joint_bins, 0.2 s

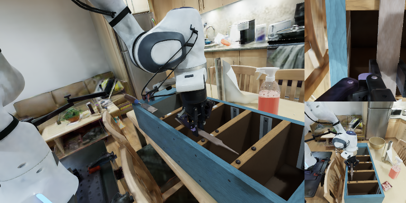R joints -17 13 -2 -142 -2 155 76, 450 -145 179, 0 1 -100, 100 -7 0, 22. Camera 164 -440 483, 42 82 -39, 81 -53 -24

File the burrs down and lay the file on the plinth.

129 129 129 127 127 130 131 0
